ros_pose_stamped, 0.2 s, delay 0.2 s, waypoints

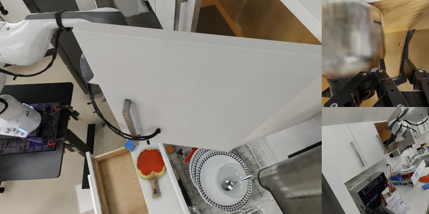R 864 -122 605, 90 21 -38, -18 98 13, 34. Camera 706 -511 1120, 4 45 -89, 100 -8 0
pose: {position: {x: 0.8644, y: -0.1215, z: 0.6049}, orientation: {x: -0.039, y: 0.830, z: 0.102, w: 0.547}}
gripper: {position: 0.0343}

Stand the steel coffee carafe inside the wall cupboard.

pose: {position: {x: 0.8263, y: -0.1667, z: 0.5647}, orientation: {x: -0.010, y: 0.834, z: 0.026, w: 0.551}}
gripper: {position: 0.0338}
